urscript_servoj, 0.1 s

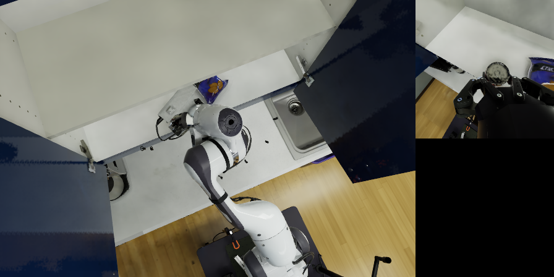R joints 2 11 4 -62 14 105 153, 688 125 716, 49 29 -82, 50 -86 0, 58. Camera 340 166 1683, 23 -10 -97, -40 -92 0
servoj([0.0384, 0.1899, 0.0685, -1.0744, 0.2438, 1.8277, 2.6782])
rq_move(87)

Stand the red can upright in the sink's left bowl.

servoj([0.0460, 0.2204, 0.0671, -1.0304, 0.2367, 1.8140, 2.6868])
rq_move(202)
